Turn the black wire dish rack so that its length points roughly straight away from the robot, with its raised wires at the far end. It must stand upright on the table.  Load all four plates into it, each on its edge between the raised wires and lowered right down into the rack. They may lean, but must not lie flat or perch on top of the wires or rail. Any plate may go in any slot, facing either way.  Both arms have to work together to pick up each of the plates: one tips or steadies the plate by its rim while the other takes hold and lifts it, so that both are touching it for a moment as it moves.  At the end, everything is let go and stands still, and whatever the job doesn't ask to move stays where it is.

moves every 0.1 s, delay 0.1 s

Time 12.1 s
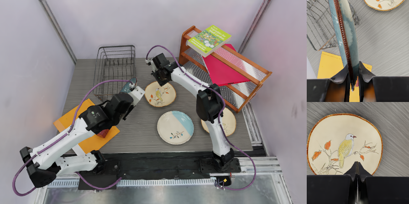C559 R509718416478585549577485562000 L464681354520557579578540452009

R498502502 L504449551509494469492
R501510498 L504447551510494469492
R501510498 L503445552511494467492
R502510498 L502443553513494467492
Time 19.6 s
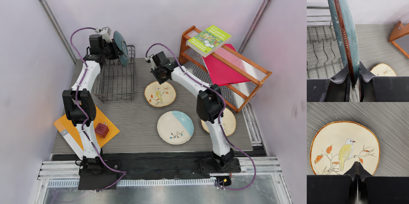C559 R508716417477583551577484562000 L454684440538537585589460478009

L500524508498503499492
L497529509497503499492
L495533509496503498492
L493533508496502498492
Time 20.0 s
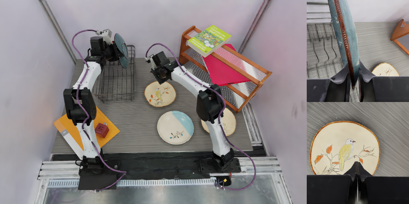C559 R508716417477583551577484562000 L453689441538539584589460478009

L494530506497502497492
L498525506498502499492
L501524506498502501492
L504521506499502504492
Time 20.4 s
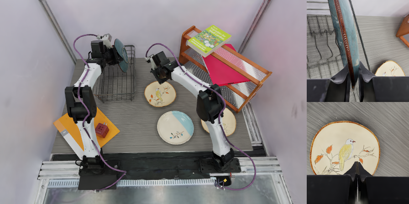C559 R508716417477583551577484562000 L451698442538544581589458480009

L507520505500501507492
L509518505500500509492
L508517505501499510492
L508517504500499509492
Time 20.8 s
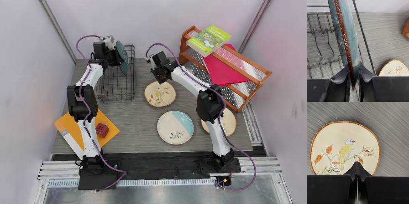C559 R508716417477583551577484562000 L453702442536546581591464480009

L505516503499500507492
L504516503499500506492
L504517502499500506492
L505517502499499507492
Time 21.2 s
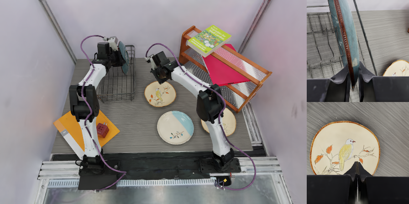C559 R508716417477583551577484562000 L454704443534548581593470479009

L504518502498499507492
L503516502498499505492
L501515502498499503492
L500513501
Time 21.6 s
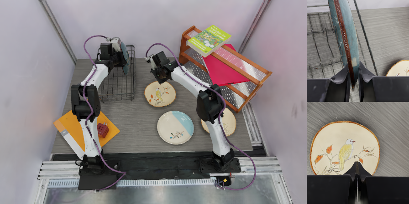C559 R508716417477583551577484562000 L456705443532549581594474479009

L500510501
L499510501
L499510501
L499509501
L500508501
L500505500
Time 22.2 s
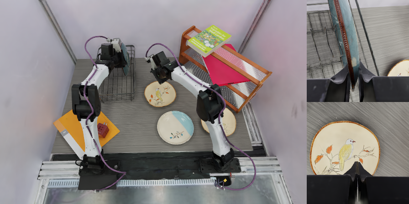C559 R508716417477583551577484562000 L456707443531550581594474480009

hold
hold
hold
R502502501 L499500500500500500515
R504503503 L499500500500500500515
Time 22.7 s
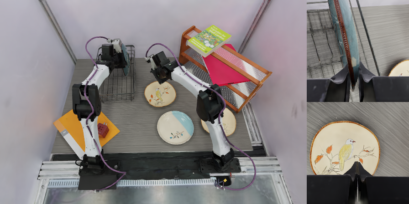C559 R508716417477583551577484562000 L456708443531550581595475480009

R510507506 L499499497500500500514
R516510510 L498504490495501500500
R522514514501500500500 L495503481494500500500
R529516519 L492501473493500500500
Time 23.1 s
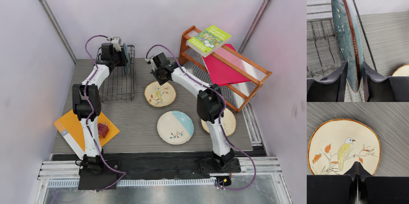C559 R509719417477584550577484562000 L456705445530545584595476479023

R531517522501501501500 L490494463493501500500
R530518522 L488486459494501500500
R523517519502499502500 L487482457495502501500
R518520515502498502500 L488486455494503502500
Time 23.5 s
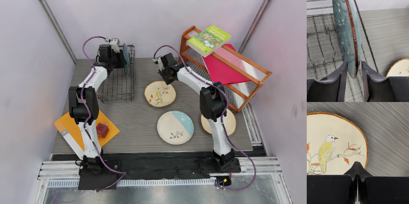C559 R520725422480584550579483559000 L454701439530545584595477479023

R510517510502498502500 L494495454495507506500
R505513508502498502500 L499505453494509509500
R501506508502498502500 L505514453495512513500
R500502507501498502500 L510516455497514516500
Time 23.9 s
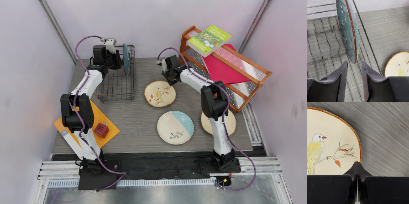C559 R524730424479584551578483560000 L450693429530542586595487474023

R500501505 L513518456499516518500
R501502504 L519516458501517519500
R502502504 L521516461502517520500
R502502504 L520517463503516521500
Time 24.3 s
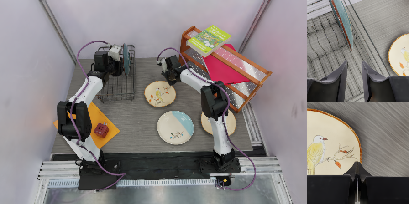C559 R523730424478583551578483560000 L454695418535543583591505459023

R502502504 L520520465503515521500
R500502504 L520524465503515521500
R499502503 L520526467503515521500
R498502502 L519527467504515522500
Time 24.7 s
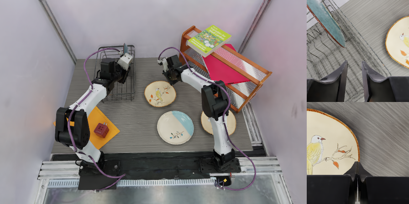C559 R524730425478583551578484560000 L461696411539542582582523448023

R498502502 L519527468504514522500
R498502502 L518527469504514522500
R499502502 L517526470505514522500
R499503501 L515527470505514522500
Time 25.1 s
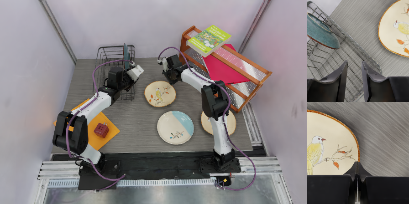C559 R524729426477583552578484560000 L469701403544543579565546439023

R499505500 L514529470505514522500
R500506499 L513529470505514522500
R500506498 L513530470505514522500
R500503499 L512530470505514523500
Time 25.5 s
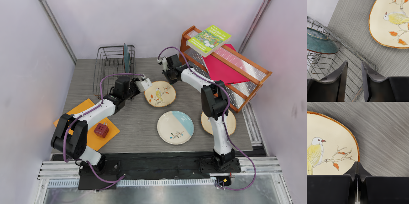C559 R524730426477583551578484561000 L474705397547543577548561437023

L511531471505514523500
L511531472505514523500
L509533474505514523500
L509534475505514523500
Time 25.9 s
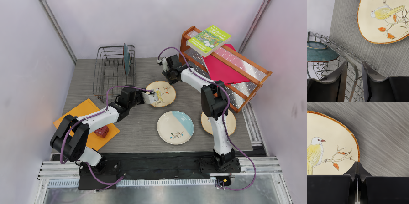C559 R524730426477583551578484561000 L480710390550545574525574438023

L508535478505514523500
L507537480505513523500
L503534485502509519500
L501537487500508519500
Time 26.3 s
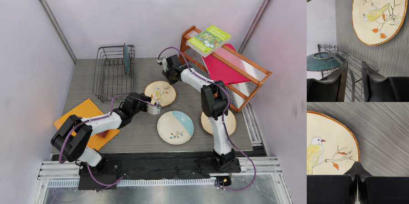C559 R524730426477583551578484561000 L485714385553545572501584446023

L499536489500508518500
L500537489499508518500
L498537488497506515500
L498535489496505514500
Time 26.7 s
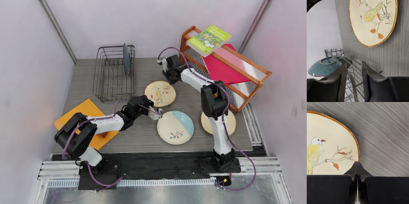C559 R524730426477583551578484561000 L486717384553546571489587452023

L497534489496505513500
L497535489496505514500
L497536488495505514500
L497536488495505513500
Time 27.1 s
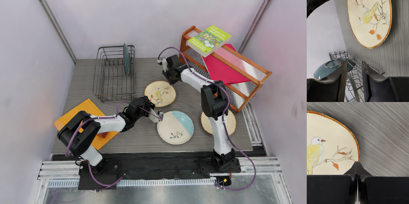C559 R524730426477583551578484561000 L487719384553547571480588457023

L496534488495504512500
L495533489494503511500
L494531489492502509500
L494529489492501508500
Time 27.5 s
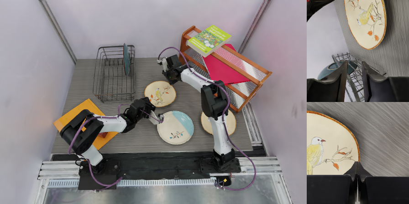C559 R524730426477583551578484561000 L488720384553547571475588460023

L493529489491501507500
L493529489491500507500
L493527490491500507500
L494523491492500506500
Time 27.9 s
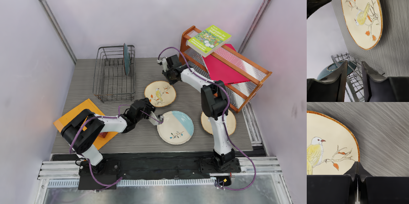C559 R524730426477583551578484561000 L488723383552550569472586458023

L495515493494500504500
L497509495496500502500
L499505497
hold
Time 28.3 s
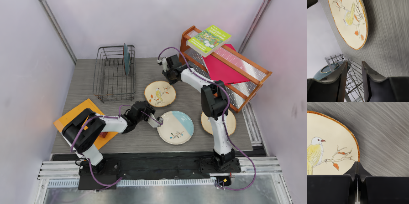C559 R524730426477583551578484561000 L486727382549556567468583454023

hold
hold
hold
hold
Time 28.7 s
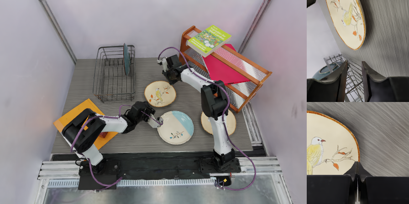C559 R524730426477583551578484561000 L486727381549556567468583454023

L500498501
L500498501
L500498501
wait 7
R500507501 L503503503501500500516
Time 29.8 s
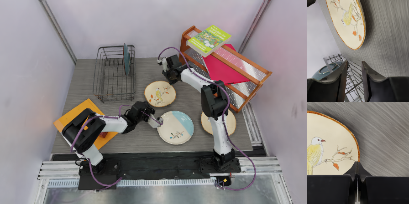C559 R524730426477583551578484561000 L486728381549556567469583453023

R501513502 L505508505501500500516
R501522502 L509518510501500500512
R500530502 L513525513
R501534501 L516523517
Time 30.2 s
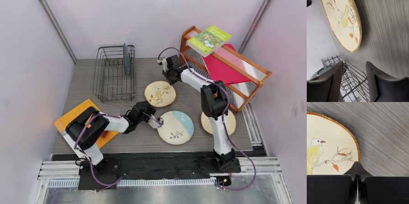C559 R524731426477582552578484560000 L487732382549558566468582452039

R501532501 L520514522503500497500
R500524502 L523501527505500496500
R500518503 L523496528505500495500
R500512503 L519497524503500497500
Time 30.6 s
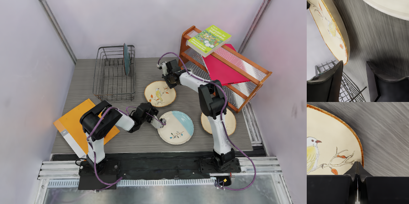C559 R524739426478583550578484561000 L491740386548558565467581452039

R501512501 L516497521502501498500
R501512500 L513498515
R502512499 L511498513
R502512499 L509499512
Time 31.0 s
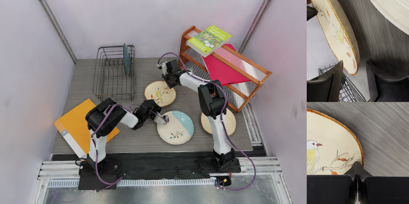C559 R523739426476582552578484561000 L495740391549556567469583454039

R502512498 L509499513
R503511498 L508500512
R504511497 L507501512
R504511496498501498500 L507501511
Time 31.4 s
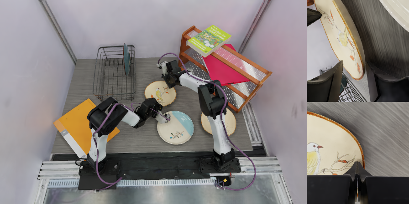C559 R522739427475581553578484561000 L497740394550555567470584454039

R505511496497501498500 L506501509
R505511495497501498500 L504501507
R505511494497501498500 L503501505
R505511495497501498500 L502501504
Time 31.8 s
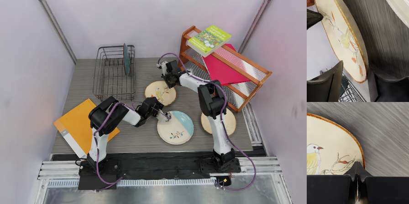C559 R522739428474581554578484561000 L498740395550555567470584454039

R505510494497501498500 L502501505
R506510494496501497500 L503501505
R506510494496501497500 L502500504
R506510494496501497500 L502500502
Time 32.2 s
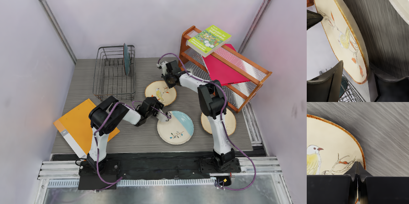C559 R522739428474580554578484561000 L498740396550555567470583454039

R506510494496501497500
R506510494496501497500
R506510494496501497500
R506510494496501497500
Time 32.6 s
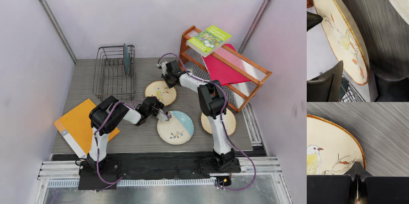C559 R522739428474580554578484561000 L498740396550556566468583454039

R506510494496501497500 L500499501501500500461
R506510494496501497500 L500499501501499500461
R506508494496501497500 L502497503501499499474
R505505494497501498500 L502496504501499498490
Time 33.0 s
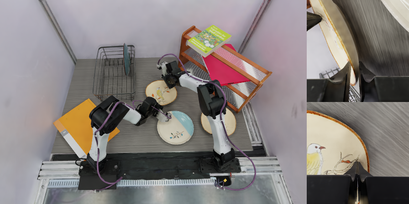C559 R522741428475581553578484561000 L498741396550557565467582453011

R505505495497501498500 L503494504501499498490
R505505495497501498500 L502493504501499498490
R504503495497500498500 L502489503
R503500496 L501486502
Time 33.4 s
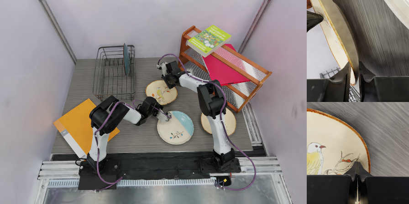C559 R522741427475581553578484561000 L499741396550557565467582454010

R503497496 L500482501
R503495497 L500477500
R505488500 L499472499
R508482503 L498469499
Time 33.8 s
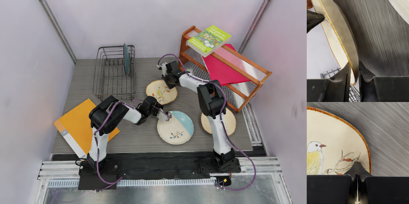C559 R523741427476582552578484561000 L499740396550557565467582453010

R511468508 L497467498
R513455514 L496466498
R510454517504500501500 L497468499502498498492
R507445521506500503500 L497462499503498497492
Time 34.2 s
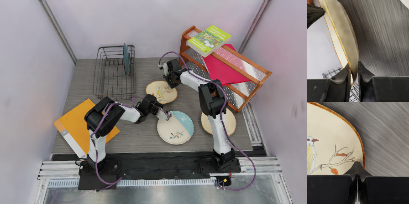C559 R527739426480586547578486561000 L498736395550560563465580452009

R502439521507499504500 L498454500505498496492
R498436521508498504500 L500454496503497493492
R495438520509497505500 L504455492502496491492
R495453514507497505500 L509454484499495485492
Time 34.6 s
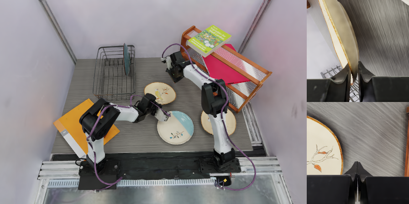C559 R531730429482586547579485559000 L496734392547565560462576447009

R494465510506497505500 L512453477496494482492
R492471509507497505500 L514449468493494478492
R489472510508497505500 L514448463491494476492
R488470512509497506500 L510446463490493474492
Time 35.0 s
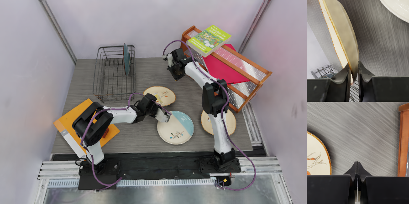C559 R533727430483587545579485559000 L496730383549569554470571436009

R488470513509497506500 L507446465489492474492
R488470513509497506500 L503445468489491474492
R490472512509498505500 L500445470488491474492
R492477509507499504500 L498443472489491474492
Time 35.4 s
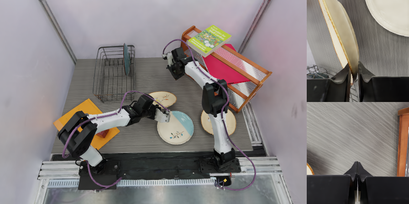C559 R531725431480586547578485560000 L495721371556568547487563424009

R495483505505499502500 L496442474489491473492
R498485503504500501500 L493440480490490473492
R499486502503500501500 L492438484491490473492
R500489501 L490436491492489473492
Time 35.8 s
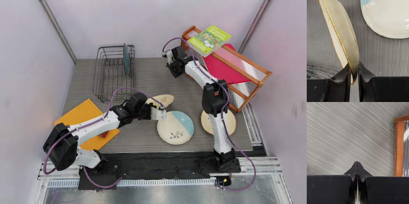C559 R530723433478584550578485561000 L492711362563565542504551414009

R501492500 L491432495493489473492
R501497500 L494426500495490471492
R501502499 L496419503497490470492
R501504499 L496417507500489469492
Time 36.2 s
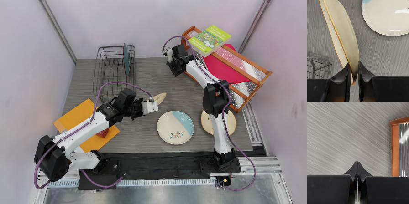C559 R530719433477582552578484560000 L484703358567562541524534409009

R501504499 L495417509500489469492
R500504499 L492421512501488470492
R501504499 L489423515501488470492
R501504499 L486427518502488471492
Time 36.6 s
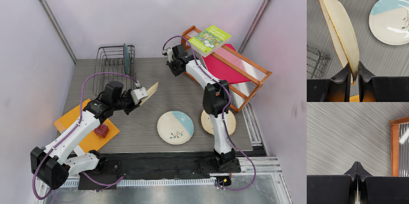C559 R530719433477582552578484560000 L479691360570553548545519413009

R501504499 L485428519503489471492
R500504499 L483431521504489472492
R500504499 L483433522506490474492
R500504499 L482436524507491475492
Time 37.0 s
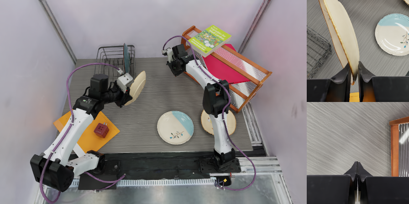C559 R530719433477582552578484560000 L470683366568546557564500423009

R501504499 L481440526507492477492
R501504499 L480444530508493478492
R501504499 L479447533508493479492
R500503499 L479449534510494481492
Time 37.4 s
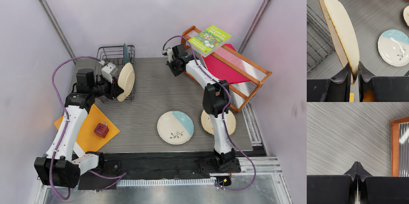C559 R530719433477582552578484560000 L458678374564540566576480439009

R500503499 L479449534511494482492
R500503499 L480448535512495483492
R501503500 L480449535513495484492
R501503500 L479451536513495485492
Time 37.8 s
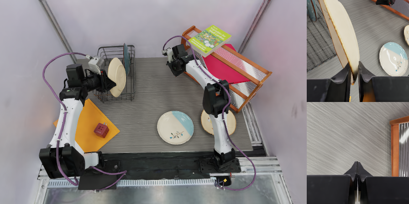C559 R530719433477583552578484560000 L450676382559537572581466452009

R500503500 L479452536512495486492
R500503500 L478454536512495486492
R500503500 L478454537512495487492
R500503500 L485457539513497490492
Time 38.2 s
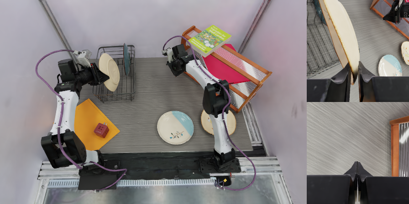C559 R530719433477583552578484560000 L439676393553534578581451467009

R500503500 L491460541514499492492
R500503500 L500464545516502496492
R500503500 L503467547517503498492
R500502500 L506468549518504500492
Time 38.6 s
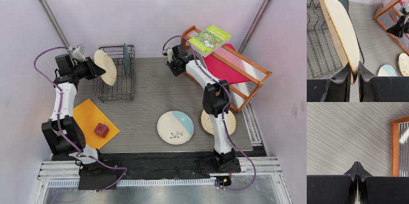C559 R530719433477583552578484560000 L434679404550534579579444474009

R500502500 L507468550519504501492
R500502500 L509467551520504501492
R500502500 L508466551520503502492
R500502500 L506461539520502502492
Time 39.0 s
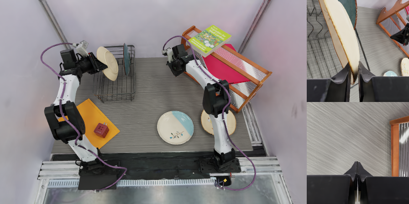C559 R530719433477583552578484560000 L435683416552534578578443473009

L505460536520502502492
L505458533520502502492
L506457534520503502492
L507458532519502502492
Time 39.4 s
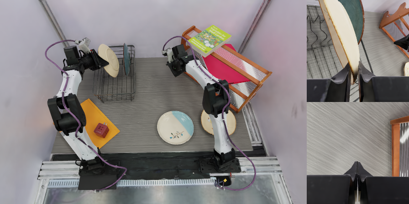C559 R530720433477583551578484560000 L435686425552533579578443473009

L507459527518502502492
L507458523518502502492
L507456521519502502492
L507456519518502502492
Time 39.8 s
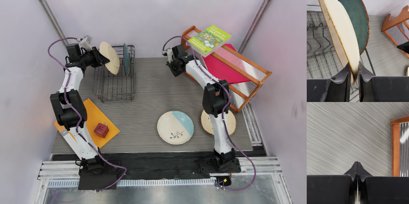C559 R530720433477583551578484560000 L435688431552533579578444472009

L507456519518502501492
L507455519518503501492
L507455519518503501492
L507455516518503502492
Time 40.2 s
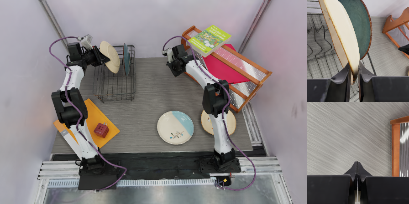C559 R530720433477583551578484560000 L434689434552533579578444472009

L508454512518503502492
L508453509518503502492
L508453509518503501492
L508453509518503501492
L508453509518502501492
L507454508518502502492
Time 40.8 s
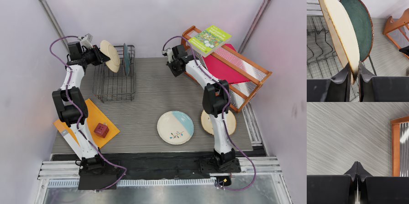C559 R530720433477583551578484560000 L435688436552532579578444471009

L505459507516502502492
L503465504513502501492
L500471502511501501492
L500477500508501501492
